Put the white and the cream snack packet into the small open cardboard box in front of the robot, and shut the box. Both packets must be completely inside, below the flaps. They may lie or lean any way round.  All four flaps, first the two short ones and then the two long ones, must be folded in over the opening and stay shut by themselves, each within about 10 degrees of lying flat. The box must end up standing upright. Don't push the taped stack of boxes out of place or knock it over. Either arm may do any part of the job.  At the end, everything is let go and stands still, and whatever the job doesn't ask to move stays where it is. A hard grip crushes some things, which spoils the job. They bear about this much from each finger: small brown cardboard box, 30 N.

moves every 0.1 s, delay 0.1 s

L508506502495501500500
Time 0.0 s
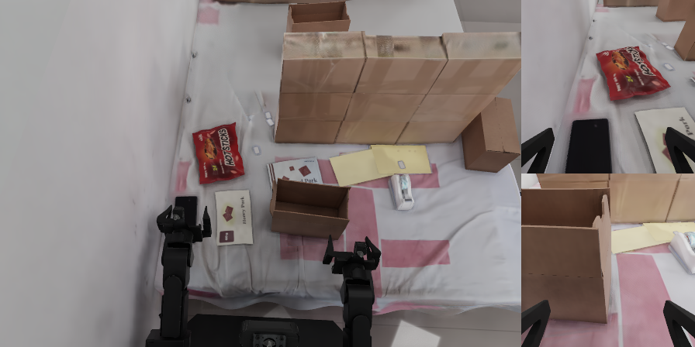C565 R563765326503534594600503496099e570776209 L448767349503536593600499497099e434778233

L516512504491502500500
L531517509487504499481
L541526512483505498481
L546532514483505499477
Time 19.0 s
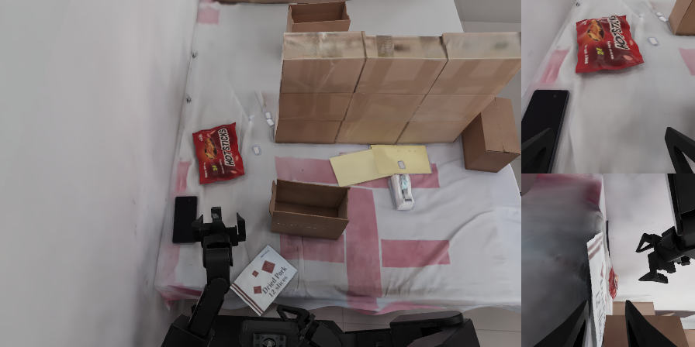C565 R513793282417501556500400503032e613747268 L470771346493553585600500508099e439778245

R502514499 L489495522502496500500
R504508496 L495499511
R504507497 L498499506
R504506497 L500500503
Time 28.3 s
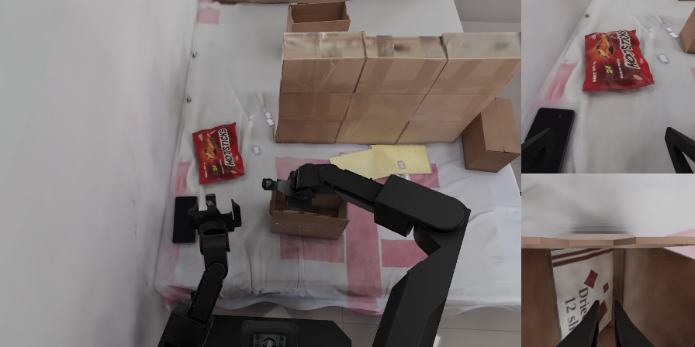C565 R524762353484598508512494599012e592682314 L467769354490550586599499512099e439778251

R480461501504499502500
R466474496503499503493
R452481496504499503493e476502509
R450488492503496503491e474507510
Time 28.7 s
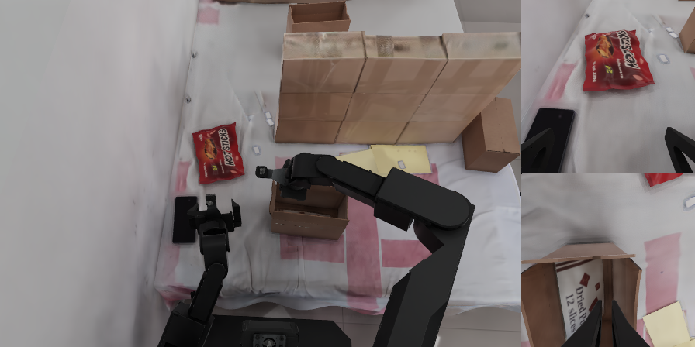C565 R514748357483597515516488598001e589677314 L467769354490550586599499512099e439778251

R458493492502497504500
R483502495
R496502497
hold
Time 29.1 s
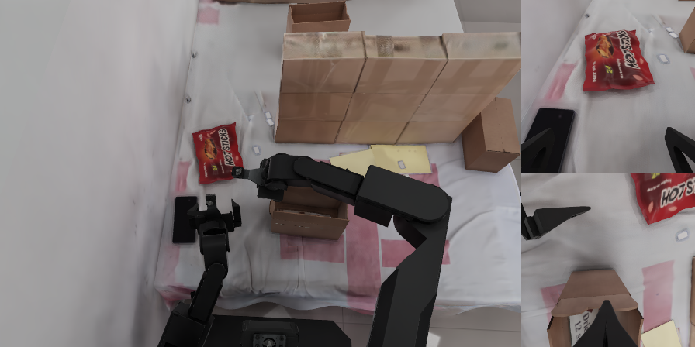C565 R504747355479597516514487598000e582678317 L467769354490550586599499512099e439778251

hold
R499507499
R497514499
R498523497
R499527495499498498500
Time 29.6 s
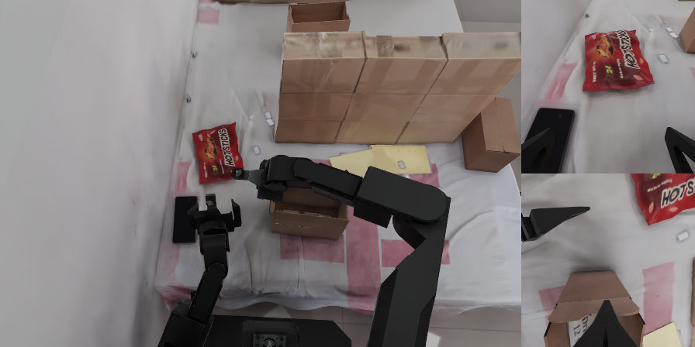C565 R503749355479596517514486598000e582680317 L467769354490550586599499512099e439778251

R512522496497499496500
R522514498496500494500
R532508500497501495500
R538508500497502496500e525505493
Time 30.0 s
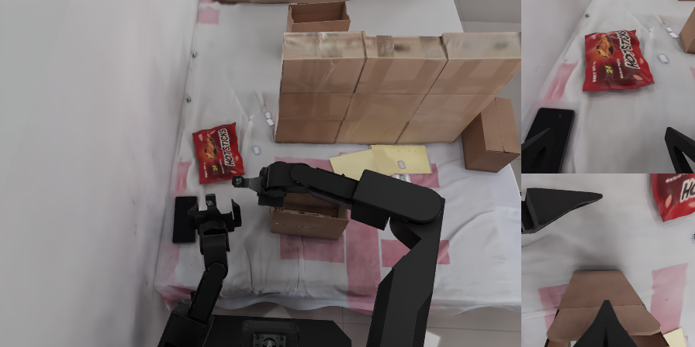C565 R505756353482598513509489599000e582683318 L467769354490550586599499512099e439778251

R540513501498503497500e527510492
R531519500
R517520496
R512519496
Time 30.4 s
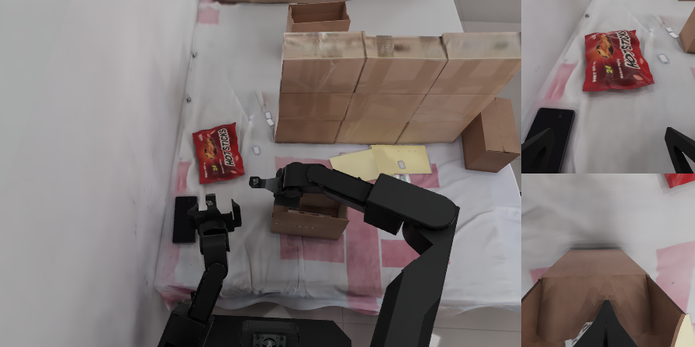C565 R516760354485598512512490599000e588685315 L467769354490550586599499512099e439778251

R510516497
R511514497
R512504499
R513497499
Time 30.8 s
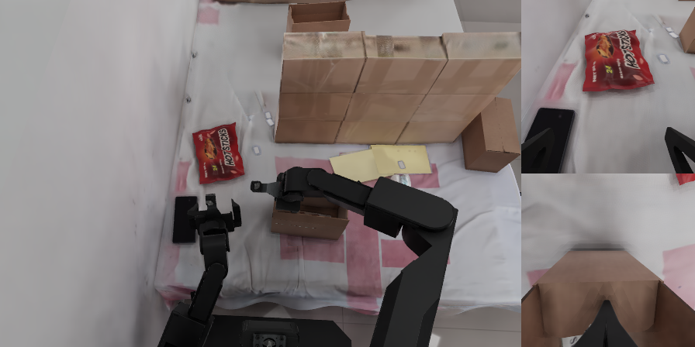C565 R517764353484598511511490599000e589688315 L467769354490550586599499512099e439778251

R523482500
R531470498
R542460500
R548457500e545480475
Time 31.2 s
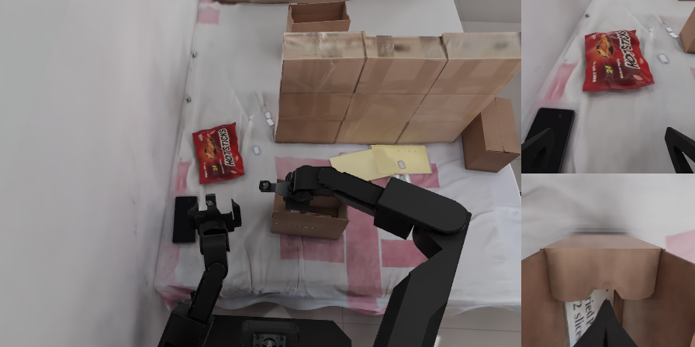C565 R525759351486599509511492599000e595685312 L467769354490550586599499512099e439778251

R551461497e546485471
R551465495
R555473496
R559480497
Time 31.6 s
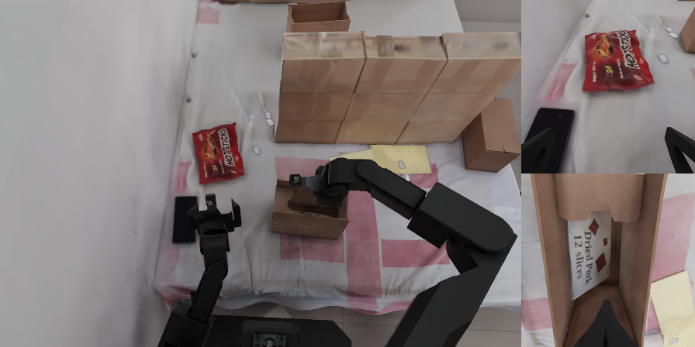C565 R544746349486599510510492599000e610679301 L467769354490550586599499512099e439778251

R563493496
R563500497
R551513499501503499500
R539523501501504499500
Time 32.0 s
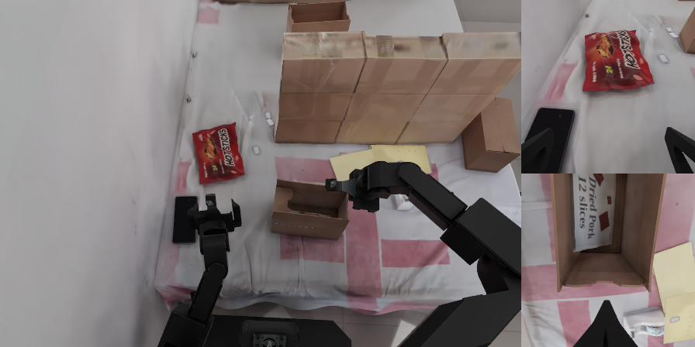C565 R565745346485598510509491599000e622678290 L467769354490550586599499512099e439778251

R516530499e506521496
R502532498e501524502
R486520500
R477508502
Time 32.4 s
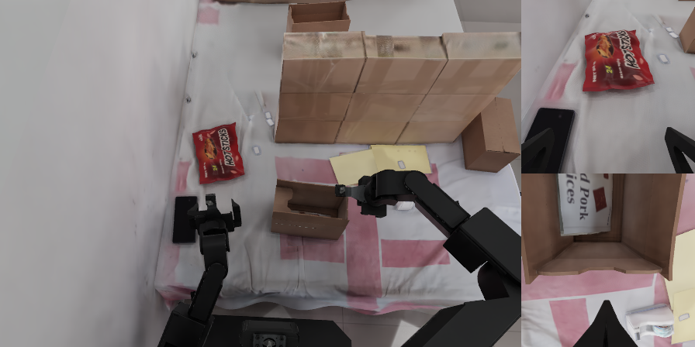C565 R570755346486598511512490599000e624684288 L467769354490550586599499512099e439778251

R466504503
R463508500
R471515497
R476519495
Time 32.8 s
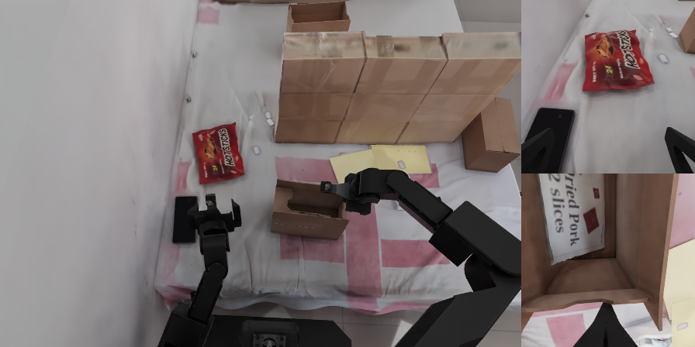C565 R561758349487598513514489598000e620686293 L467769354490550586599499512099e439778251

R485519496
R491518496
R496512498
R497509498
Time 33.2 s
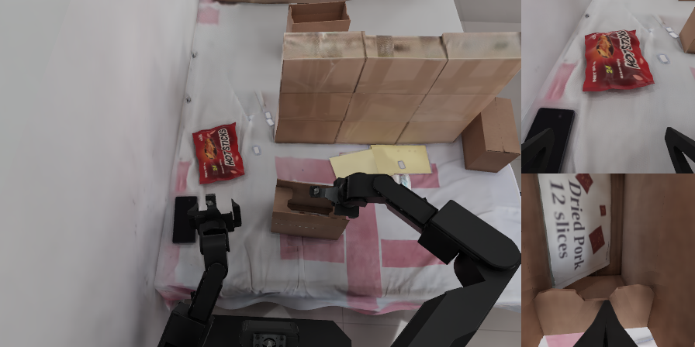C565 R555764349486598512512490599000e617690296 L467769354490550586599499512099e439778251

R497498499
R497490499
R493470497e502492498
R488454496e503484497
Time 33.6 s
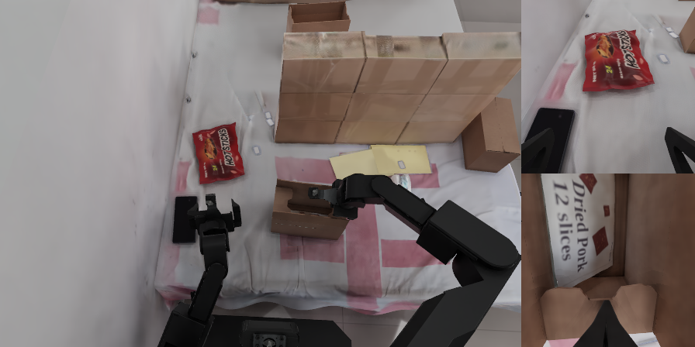C565 R555764348487599509513492599000e617690297 L467769354490550586599499512099e439778251

R480445492503498503500
R479448485503498502500
R476471468503498502500
R475487458504497503500
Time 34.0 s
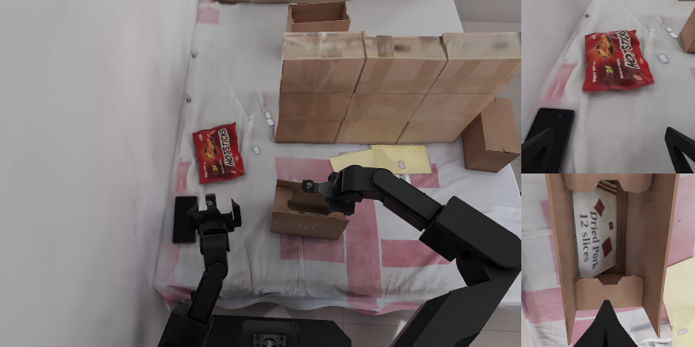C565 R547747344486598511515491599000e617684296 L467769354490550586599499512099e439778251

R481499455502496503500
R489505462501497502500
R496506477e505499496
R501502488e503495497
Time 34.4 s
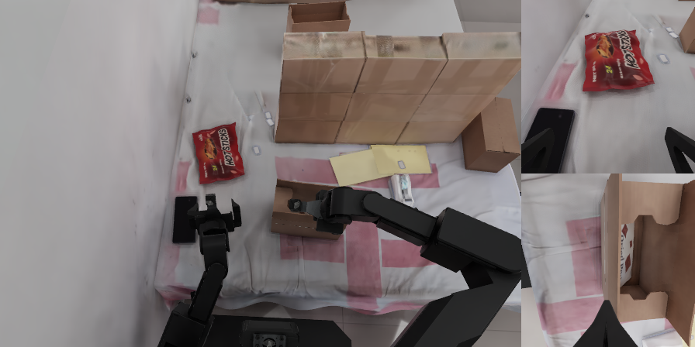C565 R539746332482597514512488599000e618685295 L467769354490550586599499512099e439778251

R506501496
R505497500
R505498499
R505498499
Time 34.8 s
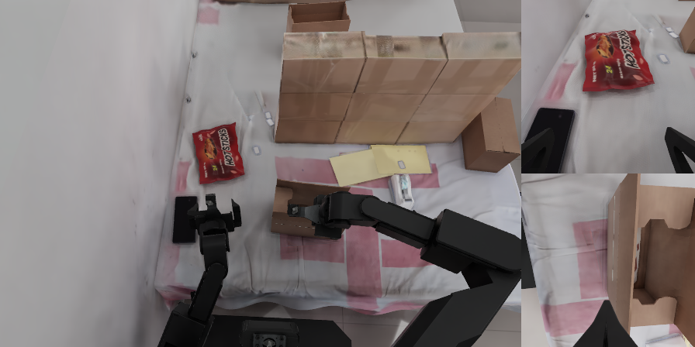C565 R538747330481597513511489599000e618685295 L467769354490550586599499512099e439778251

R504498499
R502499499
hold
hold
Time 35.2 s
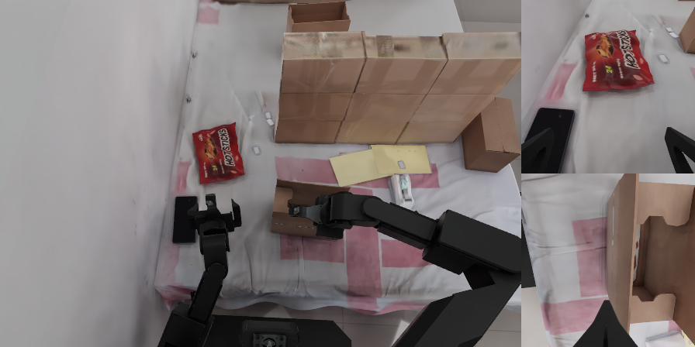C565 R539746330482597514511488599000e619684294 L467769354490550586599499512099e439778251

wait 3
R501507500
R501514500
R501522502500501500500
R501528504
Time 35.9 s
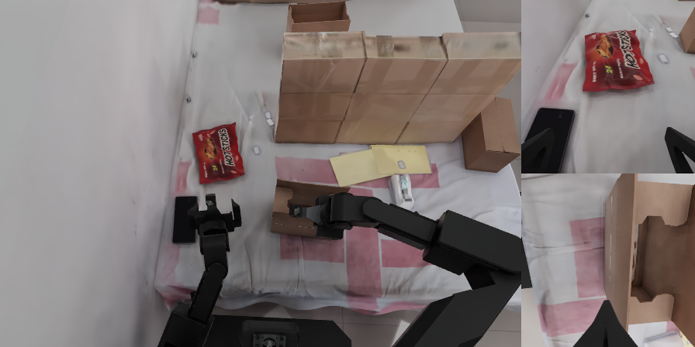C565 R539748331481597516511486598000e619684294 L467769354490550586599499512099e439778251

R503525513498502499500
R503517525
R502515532
R498518531
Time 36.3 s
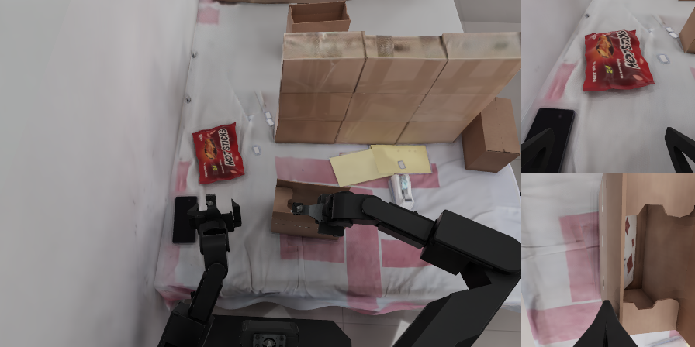C565 R542754335482597515513487598000e618687295 L467769354490550586599499512099e439778251

R497523522
R498527516
R497525507
R496522504
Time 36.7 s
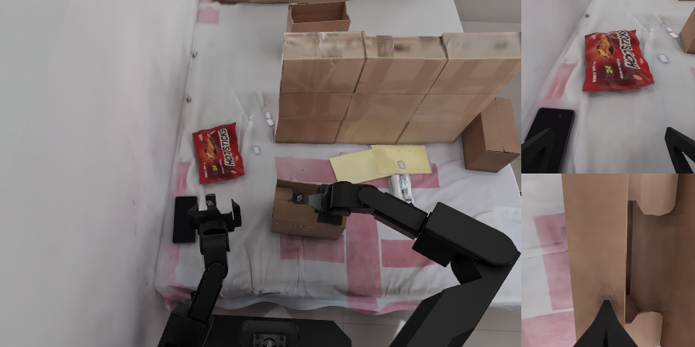C565 R542760343482597516514486598000e615689298 L467769354490550586599499512099e439778251

R495515501
R495512500
R495504500
R495499500
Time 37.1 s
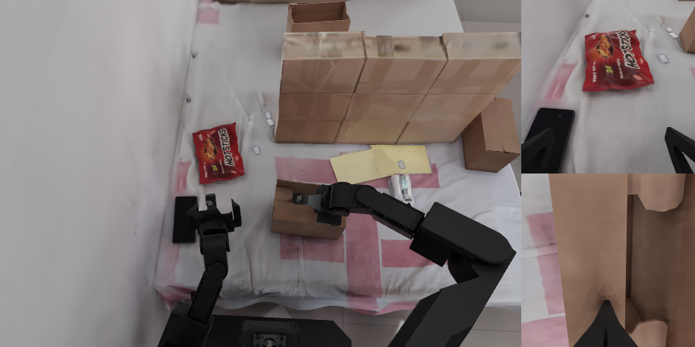C565 R543763344482597516514486598000e614690299 L467769354490550586599499512099e439778251

R494482503
R493466505
R494450518e497482502
R494445524e495480503
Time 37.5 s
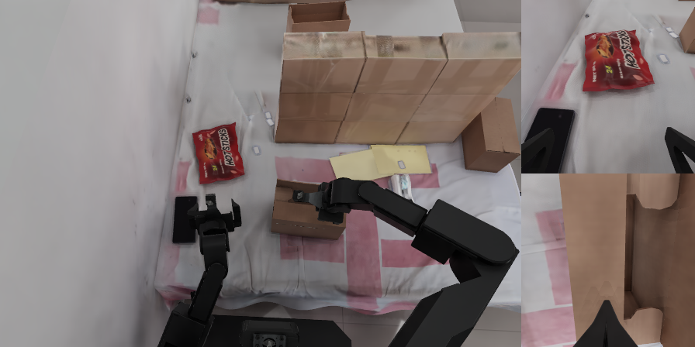C565 R543756344484598513513489599000e614687299 L467769354490550586599499512099e439778251

R496461539
R496475550
R496497554
R497510554
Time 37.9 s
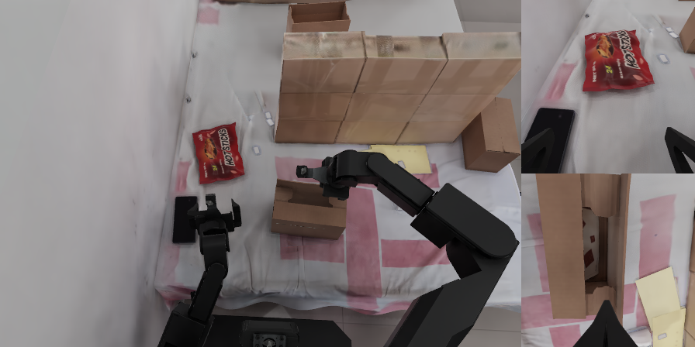C565 R544743357482598514511488599000e610682302 L467769354490550586599499512099e439778251

R500524539
R499534522499503500500
R497536496
R494529484
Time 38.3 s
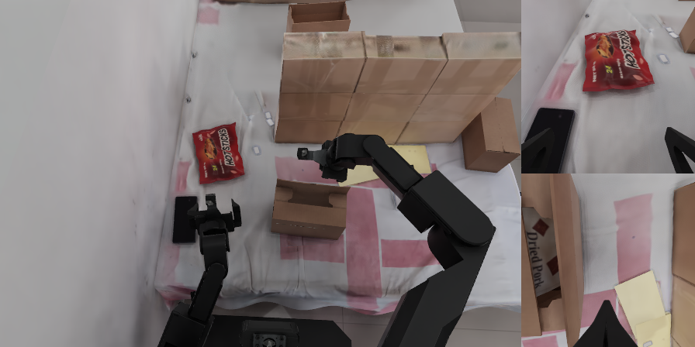C565 R546749369482597516514486598000e604684307 L467769354490550586599499512099e439778251

R492514473
R493509464e519515488
R497513464e520518486
R494519468499498502500
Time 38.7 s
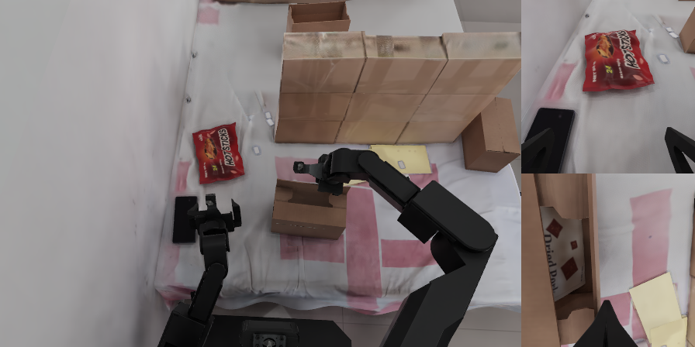C565 R544754361483597515515487598000e607689305 L467769354490550586599499512099e439778251

R493521475
R494522481
R497520489
R498518493
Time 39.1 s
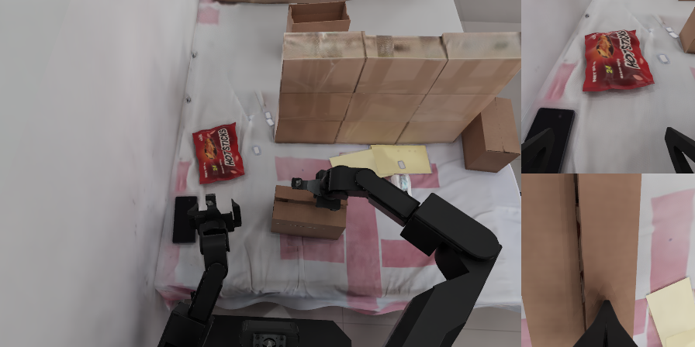C565 R542761353482597515513487598000e611694302 L467769354490550586599499512099e439778251

R499513496
R499509497
R500502497
R500497497
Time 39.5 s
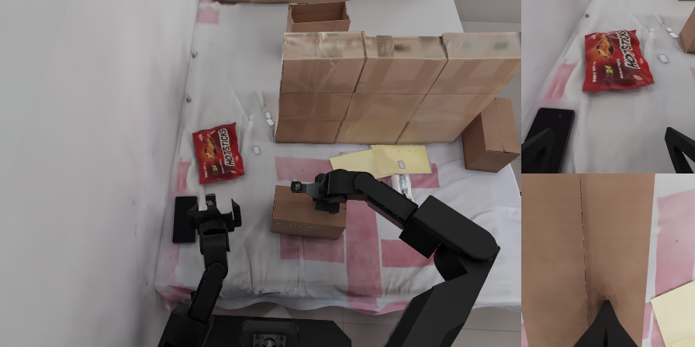C565 R542763353482597515513487598000e611695301 L467769354490550586599499512099e439778251

R504480494499500500515
R509466491499500501515
R519456490503500503540
R525456486504500505540
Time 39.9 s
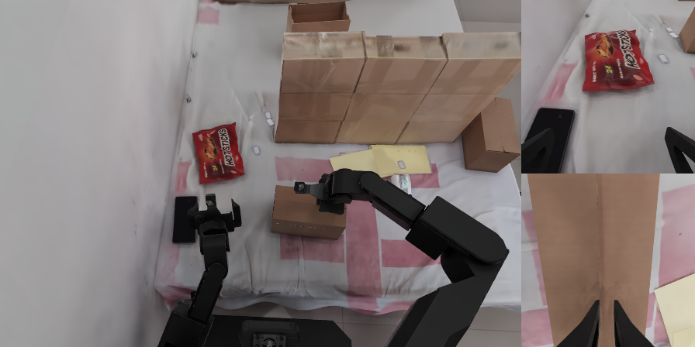C565 R545756349483598513513489598018e615692298 L467769354490550586599499512099e439778251

R531467479504500508540
R532475478506499510540
R528483481506499509540
R521489486505500507528e523506467
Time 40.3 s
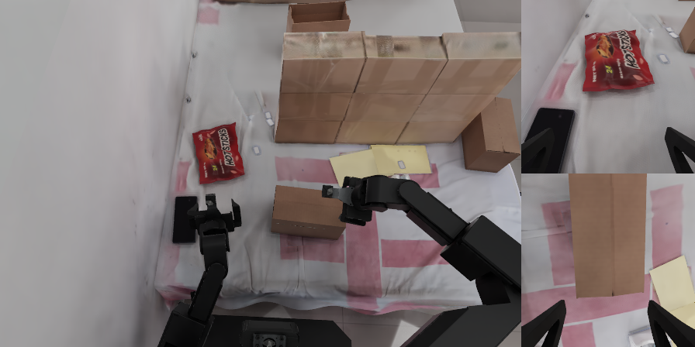C565 R558744342472594520515483597079e628687284 L467769354490550586599499512099e439778251

R507495493502499503513e510507485
R499502496
R496503499
R496503499
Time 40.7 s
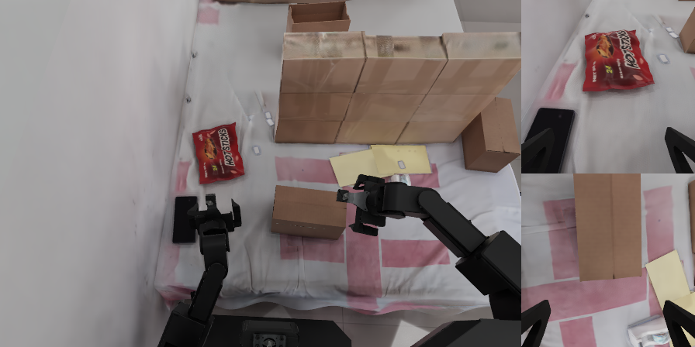C565 R562741339469592524516480597098e633687276 L467769354490550586599499512099e439778251

R496503499
R496503499
R497502499
hold
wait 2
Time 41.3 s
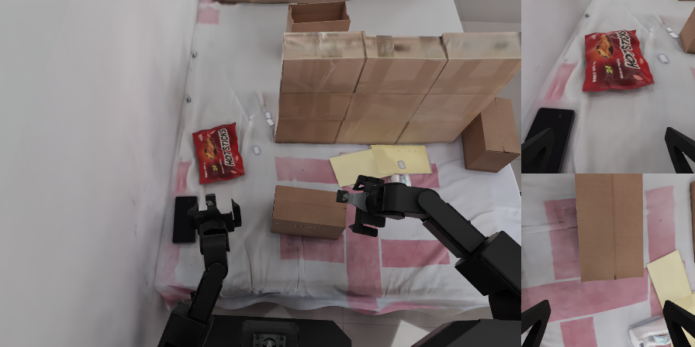C565 R562741339469592523516481597098e633687276 L467769354490550586599499512099e439778251

hold
hold
hold
hold
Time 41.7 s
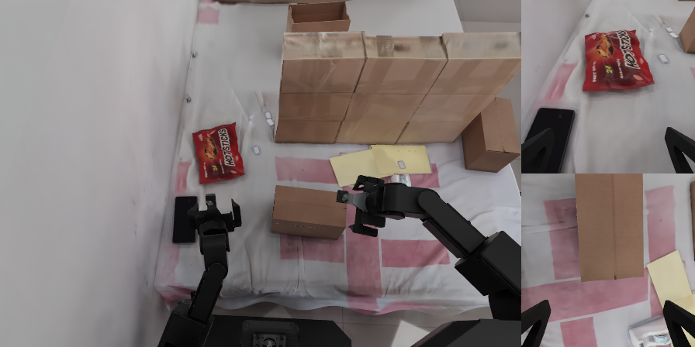C565 R562741339469592523516481597098e633688276 L467769354490550586599499512099e439778251

hold
hold
hold
hold
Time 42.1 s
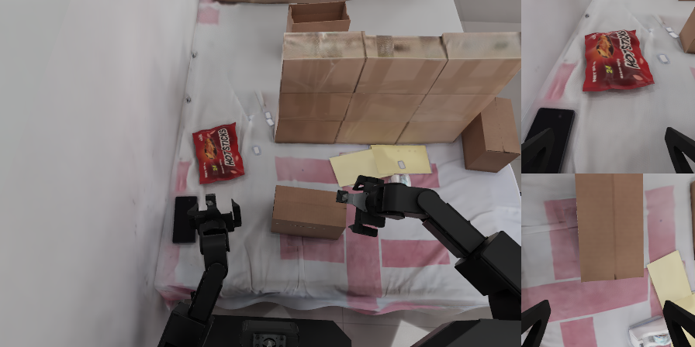C565 R562741339469592523516481597098e633688276 L467769354490550586599499512099e439778251

hold
hold
hold
hold
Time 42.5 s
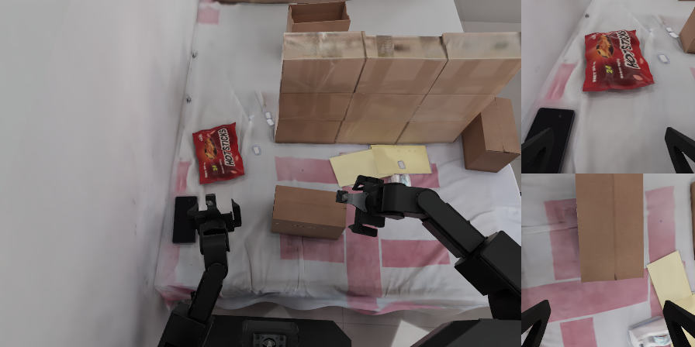C565 R562741339468592523516481597098e632688276 L467769354490550586599499512099e439778251

done
